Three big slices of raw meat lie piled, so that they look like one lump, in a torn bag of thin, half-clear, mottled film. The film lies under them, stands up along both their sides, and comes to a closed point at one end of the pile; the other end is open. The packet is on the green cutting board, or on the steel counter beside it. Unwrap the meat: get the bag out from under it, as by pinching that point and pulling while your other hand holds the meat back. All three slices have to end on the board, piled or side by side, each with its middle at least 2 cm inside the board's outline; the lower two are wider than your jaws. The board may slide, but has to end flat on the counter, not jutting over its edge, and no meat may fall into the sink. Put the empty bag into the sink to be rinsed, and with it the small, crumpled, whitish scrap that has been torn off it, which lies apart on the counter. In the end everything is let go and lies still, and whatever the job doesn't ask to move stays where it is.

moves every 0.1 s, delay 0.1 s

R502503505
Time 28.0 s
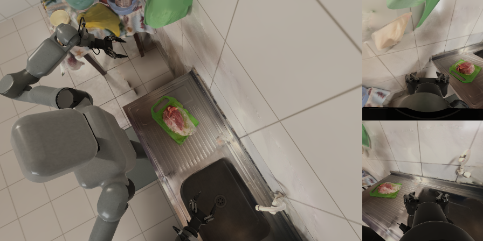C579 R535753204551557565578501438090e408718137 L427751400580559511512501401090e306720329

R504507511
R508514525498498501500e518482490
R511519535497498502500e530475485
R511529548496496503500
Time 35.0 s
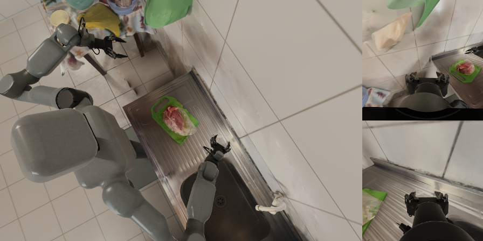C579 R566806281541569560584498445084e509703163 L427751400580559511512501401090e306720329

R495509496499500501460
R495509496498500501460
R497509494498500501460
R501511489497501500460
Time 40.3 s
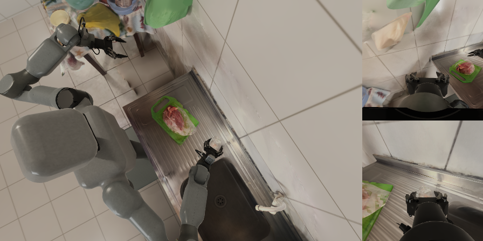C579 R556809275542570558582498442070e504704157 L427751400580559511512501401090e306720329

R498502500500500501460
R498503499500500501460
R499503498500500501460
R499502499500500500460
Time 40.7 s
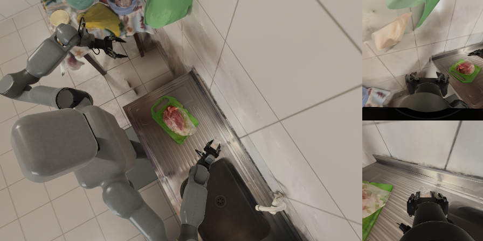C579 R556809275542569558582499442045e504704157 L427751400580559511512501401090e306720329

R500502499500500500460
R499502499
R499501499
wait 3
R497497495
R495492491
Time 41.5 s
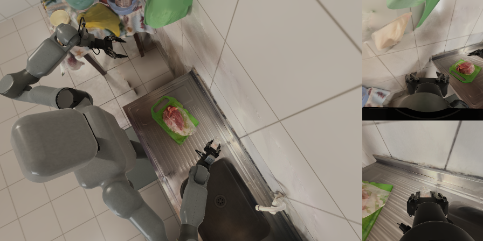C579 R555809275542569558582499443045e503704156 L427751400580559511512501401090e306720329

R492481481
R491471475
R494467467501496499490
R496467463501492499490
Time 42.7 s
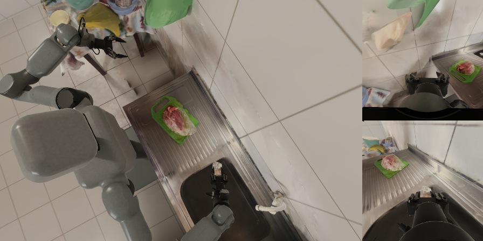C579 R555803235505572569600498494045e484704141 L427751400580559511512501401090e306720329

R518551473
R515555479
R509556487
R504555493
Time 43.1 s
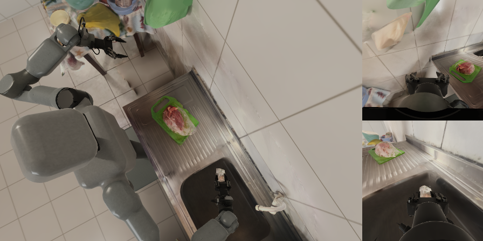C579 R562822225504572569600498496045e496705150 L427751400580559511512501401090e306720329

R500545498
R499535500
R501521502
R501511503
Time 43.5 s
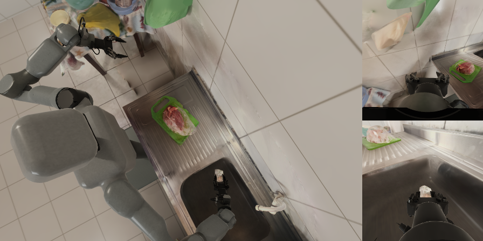C579 R562839223503573568600499496045e505710159 L427751400580559511512501401090e306720329

R503503504500500499540
R503499504500500499540
R503498503501500499540
R503497504501500499522
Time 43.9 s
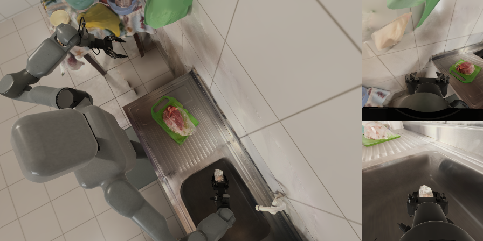C579 R562841223503574567600499497075e507711160 L427751400580559511512501401090e306720329

R503498503501500499507
R503497503
R502498503
R502498502
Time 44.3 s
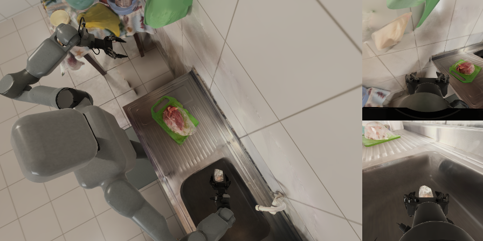C579 R562841223503573568600499496089e507711160 L427751400580559511512501401090e306720329

R501499502
hold
hold
hold
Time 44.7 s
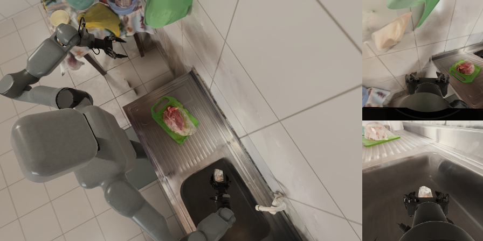C579 R563841224504573568600498496089e506711160 L427751400580559511512501401090e306720329

hold
R499492500 L503502495500502501500
R499485499 L507504491500504501500
R500467497 L516510480501508502489e498477511
R498453496 L521514471501512503489e499470517
R499438500501500499500 L526519461501515505480
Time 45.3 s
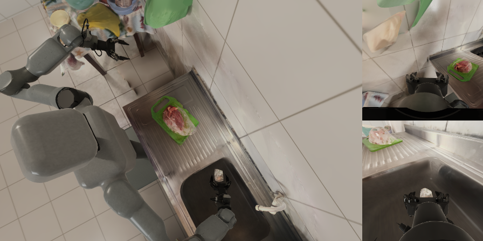C579 R561833223502574567600499498089e502708155 L432753395580560505505502400084e306716333

R497433503501499499500 L530520458501517505486
R492434516502495498500 L533520455501518505480
R486440525502491498500 L532521457502518505486e517481542
R478451539501485499500 L531521456502518505480e522480545
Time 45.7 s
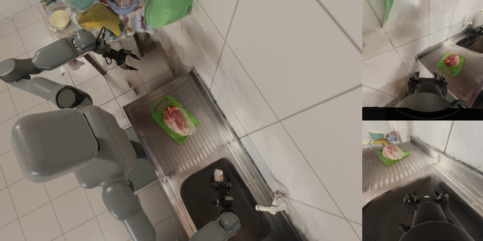C579 R557809226498574567600499504089e490703145 L444761378575566488481504402061e310710346

R473460547500480498500 L530521456501517505487
R469473556498476497500 L531520456501517505481
R467482560497473497500 L530521457502518505486
R464490564496470497500 L530521457502518505480
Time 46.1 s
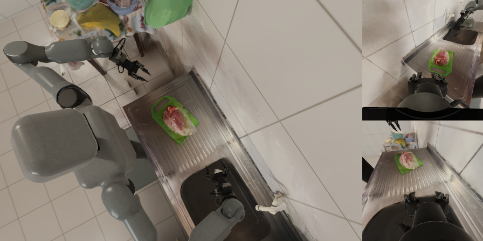C579 R546796244481576563595497532089e494702148 L457770361565571472457504410039e323705366

R465494567495469495500 L529521458501517505486
R463496568494468495500 L530521459501517505481
R462496568494468496500 L530521460502517505487
R466497561494471496500 L526519464502515505480
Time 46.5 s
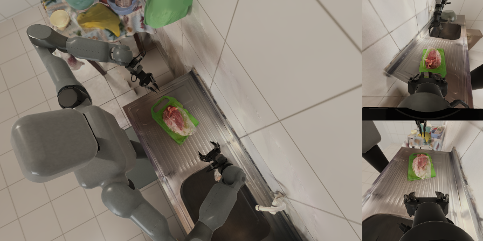C579 R532793269463581545573496568089e511697167 L470778342551576459435503424017e345704385

R471498554495474496500 L523517469501513504486
R479500538496481497500 L516512480501509503494
R486500526497488498500 L511508488501505502500
R494501511499495499500 L505504496
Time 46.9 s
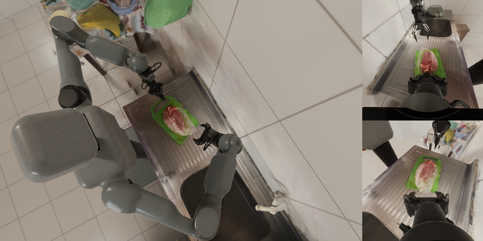C579 R522792288456585527548497588089e523694189 L478783331540579453423501436000e366703394

R498501503 L501502499
R500502498
R500501498
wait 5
R498504501
R496507502
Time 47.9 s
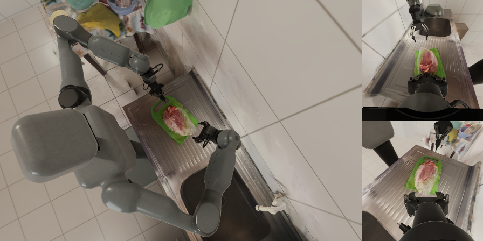C579 R521792290455586525545497589089e524694193 L479784330539579453422500437000e369703395

R492513504
R488518507
R485522507 L503500497500502500500
R484524507 L506501494501503501500
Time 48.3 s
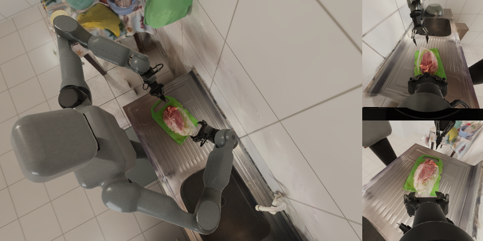C579 R518798292456586526546497589089e525696194 L479784330539579453422500437000e370703395

R487521506 L512502487502507501500
R489517504 L517502482503510502500e544489506
R494510503 L523502477505513502500e559484505
R496507502 L526502475506515502500
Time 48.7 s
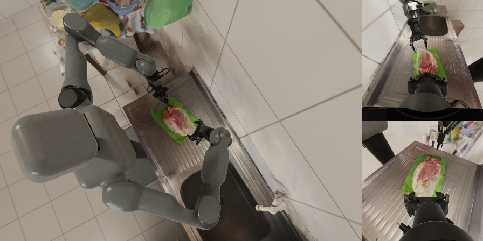C579 R513805294455586526545497589089e526699197 L484786324531582452416500446000e383702397

R498503502499500500460 L527503473505515503500
R499501501499500500460 L528504475505514503500
R500500501500500500460 L527505476505514501500
R501500500500501500460 L525506477505513501500e556483482
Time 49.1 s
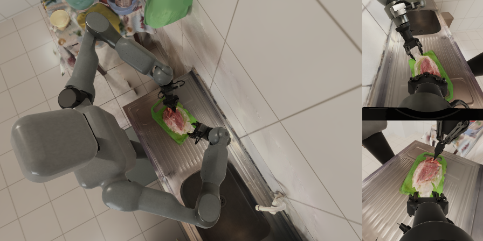C579 R512806294455586525545498589054e526699198 L494788313517586452406500465000e410697394

R501500500500501500460 L523507477504512501500e553482479
R501500500500500500465 L522508479504512501500
R500500500500500500480 L519511481503510501500
R500500500500500500482 L517512481503509500500
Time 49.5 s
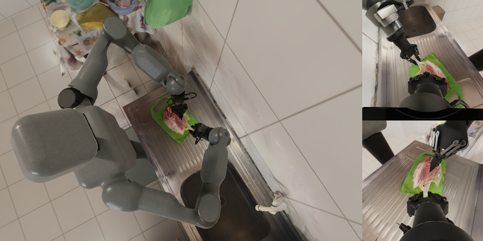C579 R512806294455586525546498589019e526699198 L502791303508589455402500482000e430693387

R500500500500500500482 L510515484502506500500
R500500500500500500482 L506517486501504500500e520500486
L503519490e515501489
R498499501 L502520492
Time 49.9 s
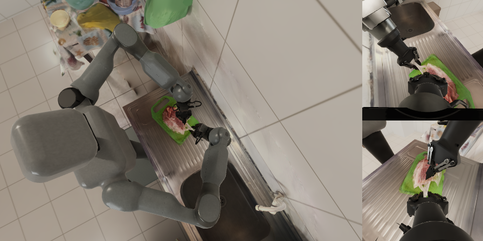C579 R513807294456586525546498589018e526699198 L506797297504590457401499490000e440694381

R497499501 L503516494
R497499501 L504513495
R497499501 L505508497
R496498501 L506506498
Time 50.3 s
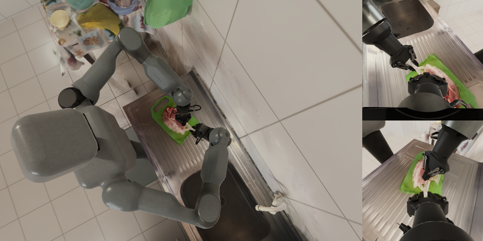C579 R514807294456586525546498589018e526699198 L505803294502590456400498490000e443696379

R496498501 L507503499
R495498501 L507502500e504496497
R495498501 L507501501e503495497
R495498501 L507501501
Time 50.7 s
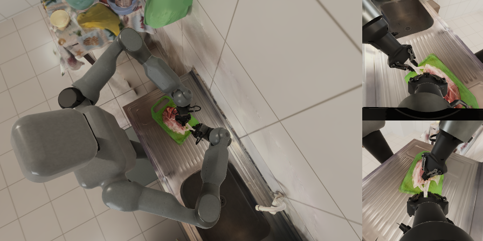C579 R514807294456586525547498588017e526699197 L504804293502590456400498490000e444696378

R495498502 L507500501
R495498502 L507500501
R495498502 L507500501
R495498502 L507500501
R495498502 L507500501
R495498502 L507500501
R495498502 L507500501
R495498502 L507500501
R495498502 L507500501
R498498499 L506500500
R500498496 L504500499
R507498490500502501490 L503500498
R513498484500503501490 L501500498
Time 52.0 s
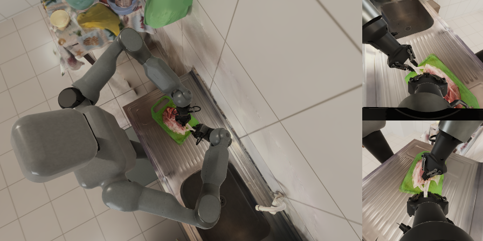C579 R514807293456586526547498588017e526699196 L505804293503590456400499490000e444696378

R518498479500504500490
R523499478499505499490 L498502502
R521500483499504498490 L498502502e503492497
R518500488500503498490 L497502502e503491496
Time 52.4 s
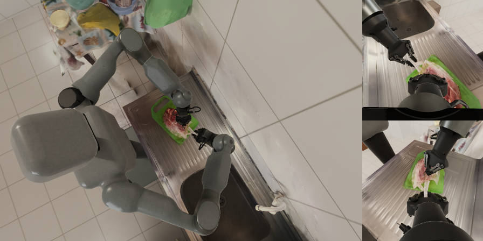C579 R518806287455585528550498587016e524699191 L506804292505590456401501490000e444696378

R514501492 L497503502
R511501495 L497503502
R510501496 L497502501
R509501496 L497502501
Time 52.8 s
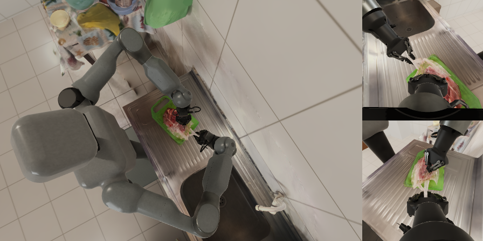C579 R519806285456585529551498586015e524699189 L506804292505590456401501490000e445694377

R509501497 L497502501
R509501497 L497501501
R508501497 L498501501
R508501497 L498501501
R508500498 L498501501
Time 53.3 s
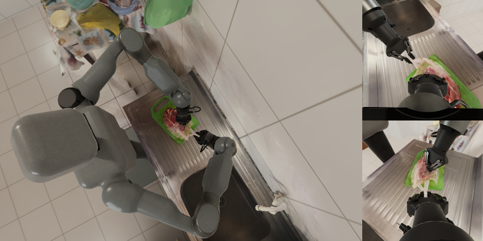C579 R520806285456585529551498586015e524699189 L506804292505590457401501490000e445694377

R506500498 L498501501
R505500498
R504500498
R503500499
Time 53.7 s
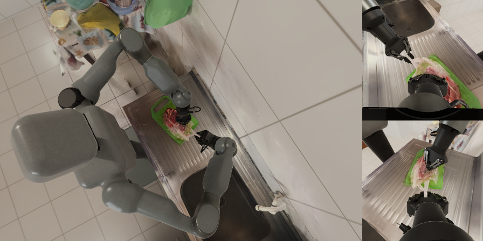C579 R521806285457585529551497586015e523699189 L506804292505590457401501490000e445694377

R503500499
R502500499
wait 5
R503500497
R505500494499501500490
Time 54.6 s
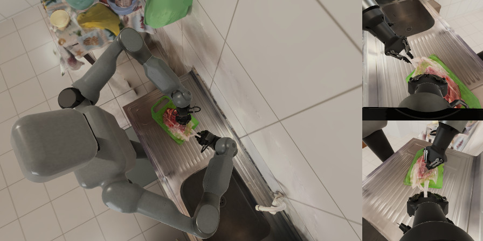C579 R522806284457586529552497586015e523699188 L506804292505590457401501490000e445694377

R512500487500503500490
R517499481500505500490 L498501500
R523499473500507500490 L498501500
R523498471500507500488
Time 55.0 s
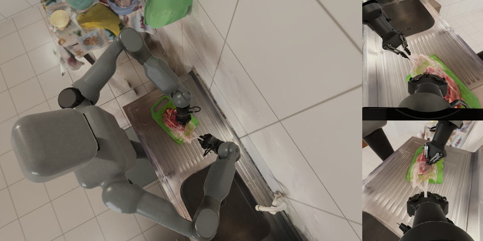C579 R527806278459586530556498583010e522699184 L505804292505590457401500490000e445694377

R522498467500507501494
R518498467501507501500
R518497464501508501500
R500500500500500500500
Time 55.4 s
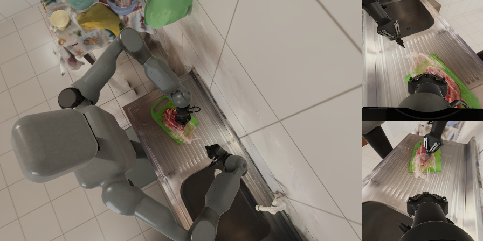C579 R537805265462586533564498577000e518698176 L505805293504590457401500490000e445694377

R500500500500500500500
R496499501
R499500496
R495500503
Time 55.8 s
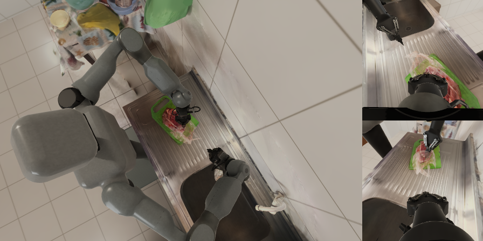C579 R539805262463587533565498576000e516698173 L505805293504590457401500490000e445694377

R494500504
R494500504
R496500503
R497500502
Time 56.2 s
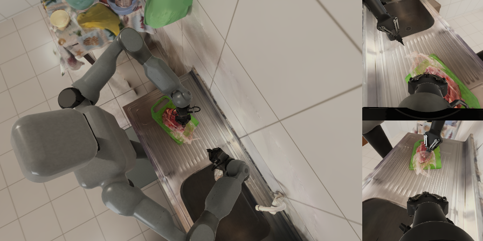C579 R538805262463587534565498576000e516698173 L505805293504590457401500490000e445694377

R498500502
hold
hold
hold
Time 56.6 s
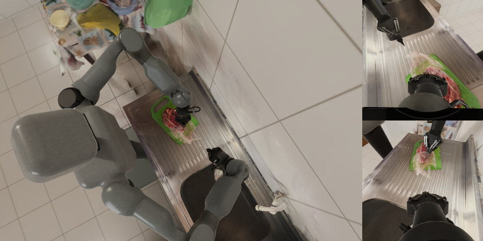C579 R538805262463586534565498576000e517698174 L505805293504590457401500490000e445694377

hold
R499497502500500500540
R497494505500500500540
R494488511500499500540
R492482515500499500540
R488480522501494500540
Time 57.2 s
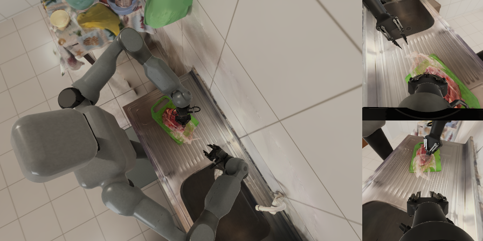C579 R536802265462586533565499576046e517698175 L505805293504590457401500490000e445694377

R486480526501490500528
R483490526501487500512
R482499525501485500500
R482512518500489500500e511497527
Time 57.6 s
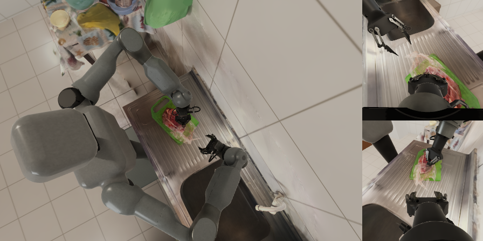C579 R530796275457586529553498585080e520696181 L505805293504590457401500490000e445694377

R484520514500493500500e509499522
R486521507499496500500
R489519505
R493514502
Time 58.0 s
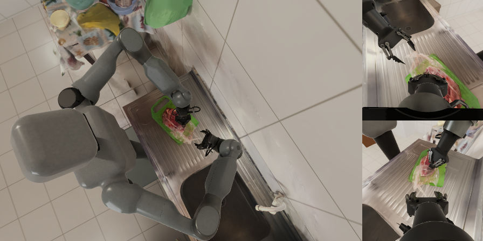C579 R524803280455585526545497589080e523696189 L505805293504590457401500490000e445694377

R495509501
R498504500500500500460
R500502499500500500460
R501501499499500500460
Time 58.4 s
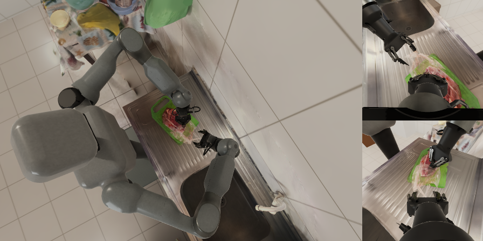C579 R522806281454585525545497589060e524697190 L505805293504590457401500490000e445694377

R501501499499500500460
R501501499500500500462
R501501498500501500475
R501500499500501500488
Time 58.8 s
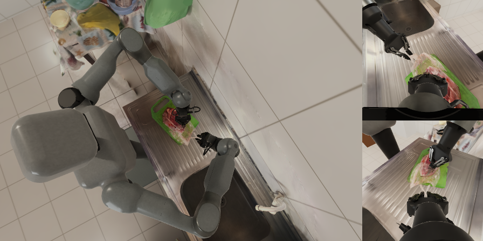C579 R522806281454585525545498589013e524697190 L505804292504590457400500490000e445694377

R501500500500501499489
R501500500500500499489
hold
hold
